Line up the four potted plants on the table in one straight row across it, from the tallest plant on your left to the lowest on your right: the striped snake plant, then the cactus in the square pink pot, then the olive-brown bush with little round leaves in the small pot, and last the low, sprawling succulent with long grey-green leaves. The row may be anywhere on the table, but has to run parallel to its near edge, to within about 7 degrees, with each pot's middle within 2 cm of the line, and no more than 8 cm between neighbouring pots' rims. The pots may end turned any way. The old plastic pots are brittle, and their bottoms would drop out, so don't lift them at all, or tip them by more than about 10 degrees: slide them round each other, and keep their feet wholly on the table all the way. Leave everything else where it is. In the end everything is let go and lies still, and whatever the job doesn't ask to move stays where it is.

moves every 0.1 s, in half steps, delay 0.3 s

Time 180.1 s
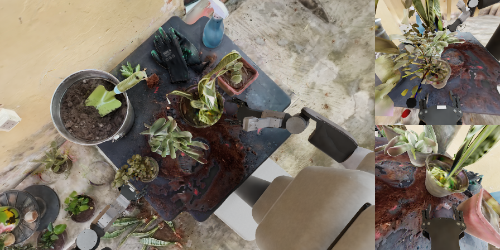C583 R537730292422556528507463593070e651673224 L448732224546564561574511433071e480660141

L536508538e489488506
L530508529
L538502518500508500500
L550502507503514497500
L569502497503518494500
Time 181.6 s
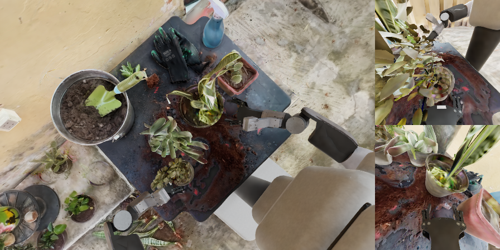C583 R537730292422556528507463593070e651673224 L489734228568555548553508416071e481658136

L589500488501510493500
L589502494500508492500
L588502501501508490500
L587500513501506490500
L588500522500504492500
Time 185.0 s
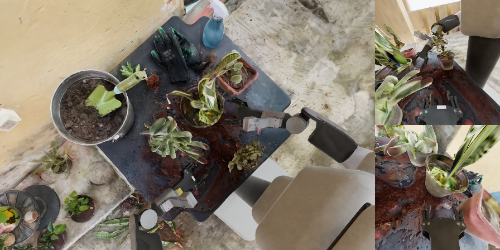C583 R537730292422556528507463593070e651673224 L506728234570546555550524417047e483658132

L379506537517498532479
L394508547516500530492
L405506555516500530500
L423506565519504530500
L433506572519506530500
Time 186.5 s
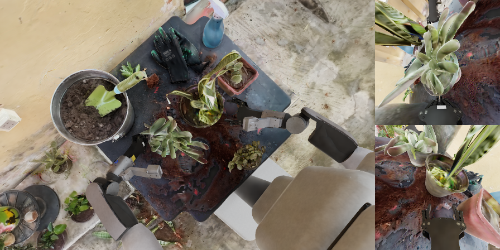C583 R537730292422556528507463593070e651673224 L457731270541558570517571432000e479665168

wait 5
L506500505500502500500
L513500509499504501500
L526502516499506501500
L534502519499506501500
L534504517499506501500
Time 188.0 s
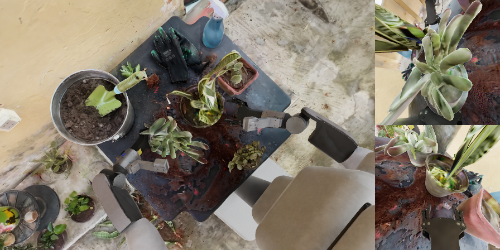C583 R537730292422556528507463593070e651673224 L464732274544560567511570429000e479665171

L563500489496534504500e491484516
L561500485496530504500e490486505
L560502475496526504500
L559500473497522503500
L559500467499520501500
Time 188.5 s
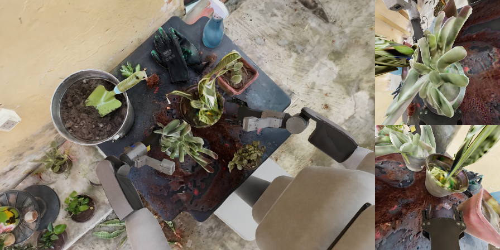C583 R537730292422556528507463593070e651673224 L478732273557565550489567426000e479663177

L559502464499518501500
L556502461499514499500
L556502459500512497500
L553504456501512496500
L553504456501510496500e496496462
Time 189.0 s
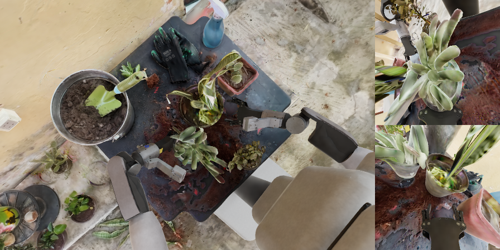C583 R537730292422556528507463593070e651673224 L492732266563567539474565429000e478663172

L551502455503508494500e495494458
L548502452503508494500
L543502458501504493500
L538500464502502491500
L525500474503502494500
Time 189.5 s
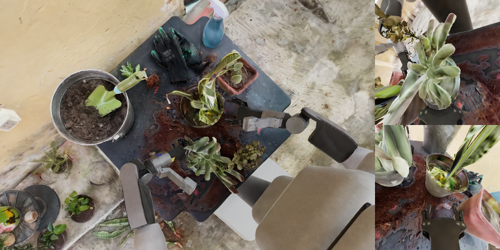C583 R537730292422556528507463593070e651673224 L504732257568564535471568432000e477663163

L516500482
L508498491e494492495
L504498496e493492499
L501500496
hold
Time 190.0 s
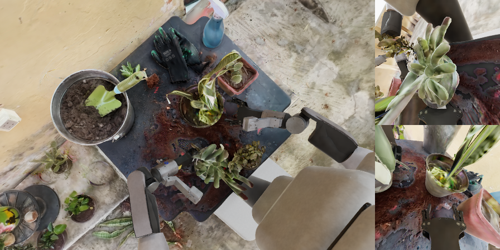C583 R537730292422556528507463593070e651673224 L511732251571561535472570434000e478664156

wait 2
R493502502501498501500 L490500496500500497500
R485504505 L477498496
R467506510503496503500 L460498488493488493500
R451506516503494503500 L448494483488478489500
R450506517e475530540 L450504469479468487500
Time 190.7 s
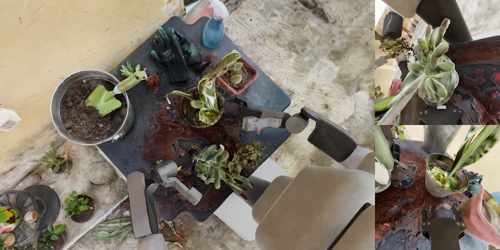C583 R537730292422555528506463593070e650674225 L510732249572560534473570434000e477662156

R454504515500498503500e477526538 L464504465476462482500
R455502511500488500500 L481504461475464477515
R452500508500478497500 L491506462475464477515
R435494504500472497500 L498504466476464476531
R420492493500470497500 L502504464476466476521
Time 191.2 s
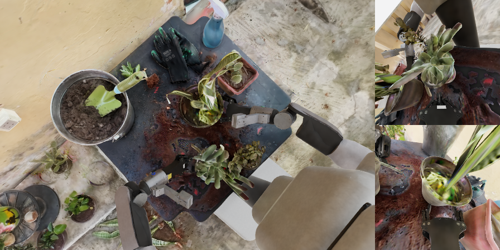C583 R526732295420554525503462593070e645680233 L500730244571555544501562421001e476658149

R411490482499468499500 L505504467477466474530
R411490477500470500500 L510502468479466473520
R413490471500470500500 L512506468477466472530
R414490464499470501500 L512506468478466470521
R418490456500476503500 L515508465480468471512
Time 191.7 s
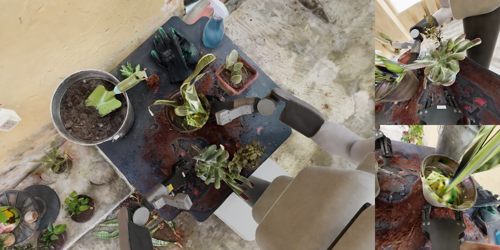C583 R510733294419558504479464591070e634687249 L500730237567550556540540417045e477653138

R422492449499480504500 L518510462480468471500
R426492439497482506500 L523512456483472471500
R428492436499484504500 L526514450484476475500
R428492436497482506500 L519514461491486486500
R428492436496478504500 L514508472495494493500
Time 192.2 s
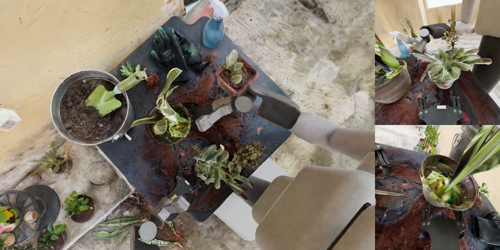C583 R491733284420558487461465585071e619690259 L503731230560543567570511430070e480649128

R430492437496476504500 L507504490
R428490436497474506500 L503502494
R434492436496476504500
R440490438497478503500
R450490448497480503500e449486524
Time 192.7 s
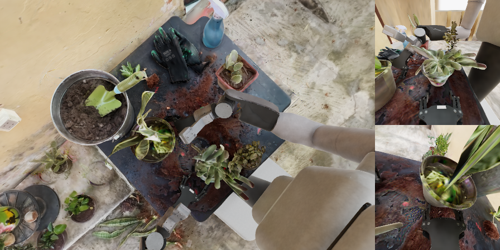C583 R475733270422556473448465578071e604691262 L507733223558542570577500436070e482647124

R459490456499484501500e458484526
R474494472501488501500
R482494481500492503500
R495494488
R501494493
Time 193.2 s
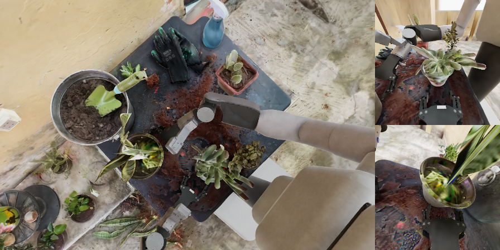C583 R464733259427555460437466570071e592688267 L507733223558542570577500436070e482647123

R503494494e506498514
R501496493e505498512
R500498494
R500496494
R500496494
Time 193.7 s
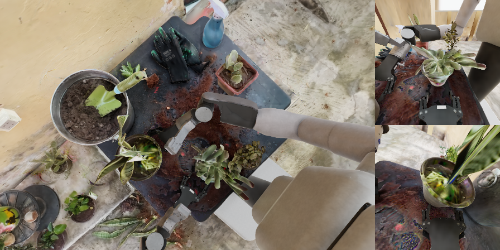C583 R463733258427554458436466569071e590687268 L507733223558542570577500436070e482647123

R500496494
R500496494
R500498494
hold
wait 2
R512498505
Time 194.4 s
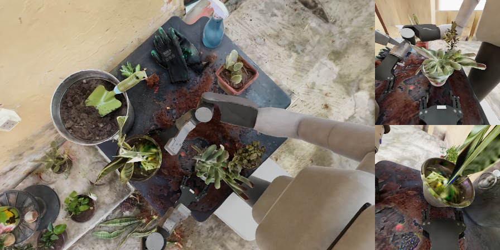C583 R463732257427554458435466568071e591687269 L507733223558542570577500436070e482647123

R523496510500502500500
R554486524500510497500
R580480537497518495500
R607474542494528495500
R623472540491534495500
R631478536491532495500
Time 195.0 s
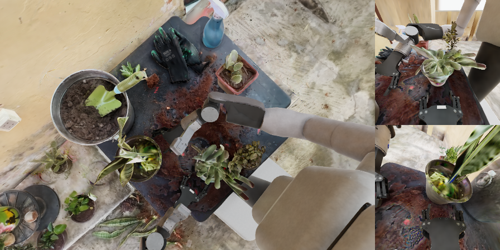C583 R469729258426553459437467571071e599688268 L507733223558542570577500436070e482647123

R634484536491530495500
R635492540490526496500
R637502542490524496500
R637512547491520498500
R636516546490514499500
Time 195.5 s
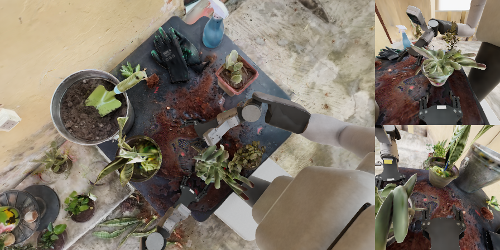C583 R499721267419552474457475587071e630687260 L507733223558542570577500436070e482647123

R635524553490512499500
R635528556491512498500
R633534565490510496500
R629536569489508498500
R620536585490510499500
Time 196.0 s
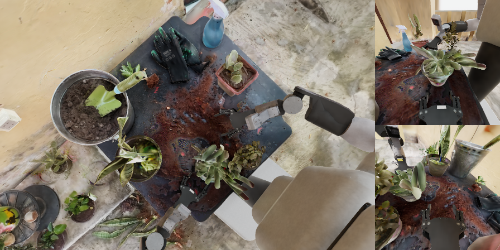C583 R530721277414547480469484594071e655674251 L507733223558542570577500436070e482647123

R613536593489510501500
R595532607490510499500
R580532617490510499500
R551522623494508500500
R533522626496506499500
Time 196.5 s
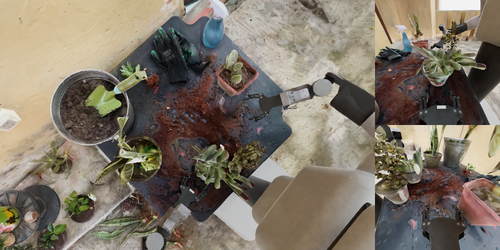C583 R559727294411542480475495597071e663666251 L507733223558542570577500436070e482647123

R512512610e470504588
R498510592500504500500e473496581
R496508561
R498506541
R498502523
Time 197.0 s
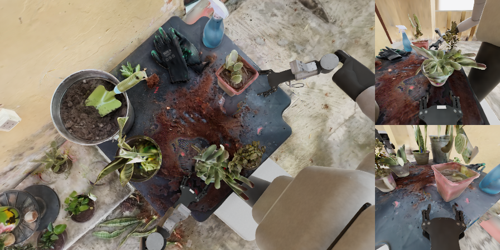C583 R568732319410539481480501598071e658668267 L507733223558542570577500436070e482647123

R501498514e502490515
R503498508e506488511
R506502505
R503502505
R503502505
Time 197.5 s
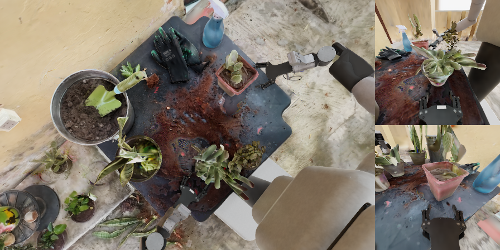C583 R567733326410539481480501598071e655668274 L507733223558542570577500436070e482647123

R503500505
R503500505
R502500504
hold
hold
hold
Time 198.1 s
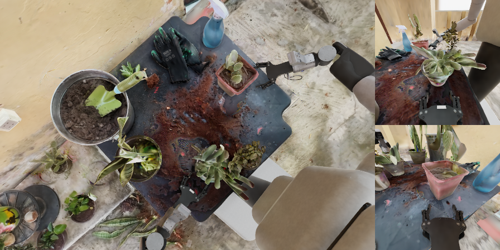C583 R567733326410540481480501598071e655667275 L507733223558542570577500436070e482647123

R492500500501498501500
R486502501500494503500
R466504499499488504500
R450504499500486506500e463506545
R443502498500488506500e464502543
R453506496500488503500
R457504491500492503500
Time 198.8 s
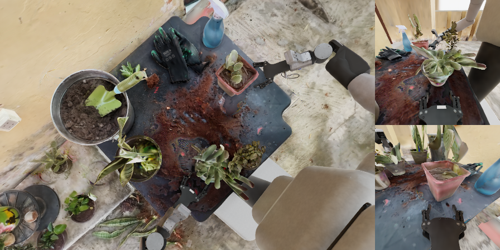C583 R563734326410538477475501597071e651669278 L507733223558542570577500436070e482647123

R458502487
R452502473499496501500e495496509
R443498462e496496510
R438498453500492500500
R435498447500492500500
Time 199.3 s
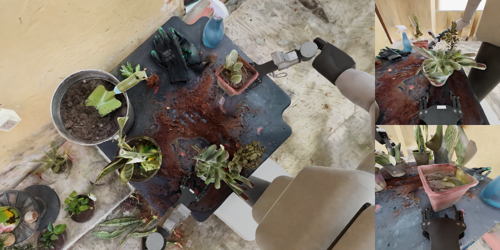C583 R552735325411536472470500595071e645670283 L507733223558542570577500436070e482647123

R429496442499494501500
R429496439497494503500
R431496439497494503500
R432496442
R433496440
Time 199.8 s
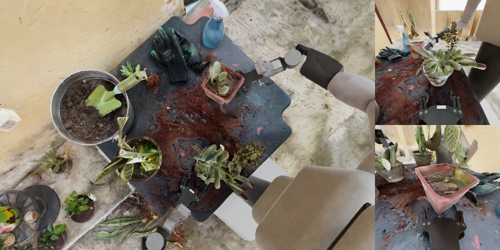C583 R537735315412537469467500594071e643672283 L507733223558542570577500436070e482647123

R433496437
R433494437
R433494437
R433492437497500503500
R433494437497502503500e471530466
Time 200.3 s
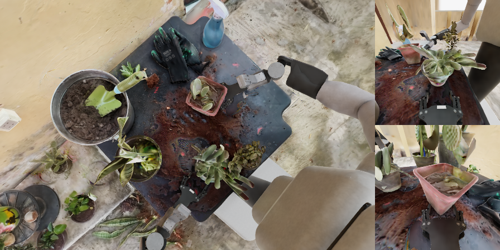C583 R521736303413537468466500594071e638676280 L507733223558542570577500436070e482647123

R431494436499504504500e470532462
R430492437497506503500
R437492441
R441492442497502503500
R451492453499504504500
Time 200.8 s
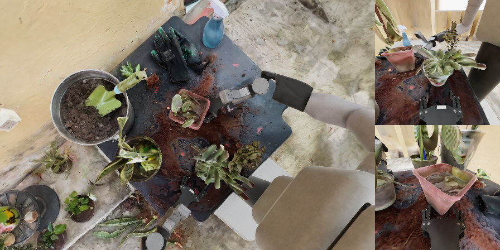C583 R505736290411536471469500595071e632682274 L507733223558542570577500436070e482647123

R459494458
R471494472499500501500
R480494480
R494494489
R501494493
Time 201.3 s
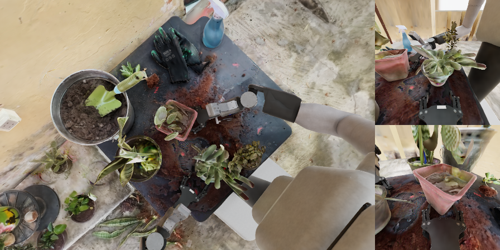C583 R494735280410535474473500596071e626686269 L507733223558542570577500436070e482647123

R501494493
R500496494
R500496494
R500496494
R500496494
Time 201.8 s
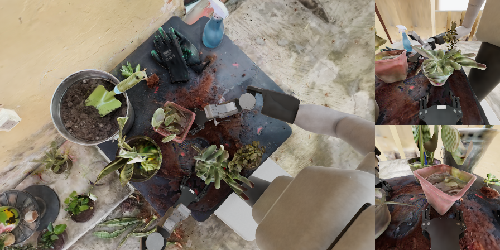C583 R493735279410535474473500596071e626687269 L507733223558542570577500436070e482647123

R500496494
R498498496
R498498496
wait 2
R510498501
R521496503
R552492511500504500500
R576492517
R604494513501508499500
R619490507501510499500
R630494495500512497500
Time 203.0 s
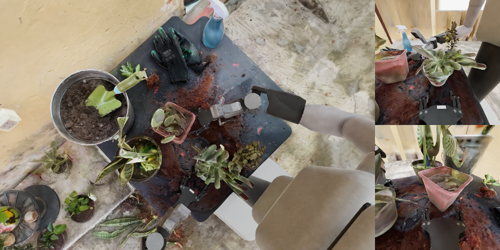C583 R499732279409533474473500596071e632684268 L507733223558542570577500436070e482647123

R631494491499514499500
R632502481497514497500e593428444
R633506480500514497500e583426437
R630512474499516499500
R628518467497516497500
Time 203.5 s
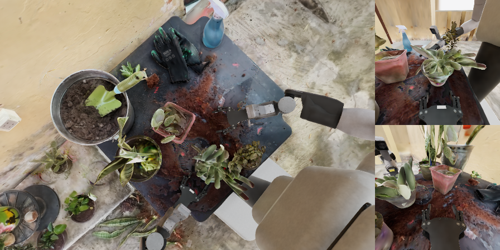C583 R528727279406531483482500598071e656671261 L507733223558542570577500436070e482647123

R618522455497518497500
R607522446497518497500
R586522434497520497500
R570524428499520499500e502466402
R548520417497518500500e489476399
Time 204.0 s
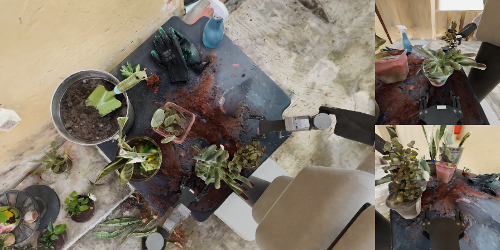C583 R557728271404528495495499600071e671654245 L507733223558542570577500436070e482647123

R533520412496518499500
R517514421496514499500
R506514433497508497500
R502510456
R501506474
